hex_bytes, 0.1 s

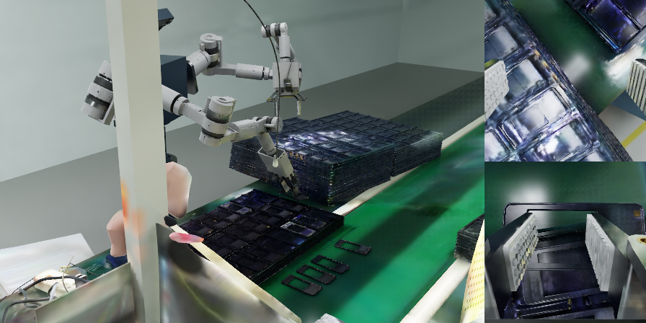R 173 767 1810, 39 85 35, 68 0 -74, 36. L 169 547 1999, 4 94 -34, -99 1 -10, 79. Camera 849, 0 34 94, 100 0 0

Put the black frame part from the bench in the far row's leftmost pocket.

7F484C7FF8078037F76A8800800800800800800004
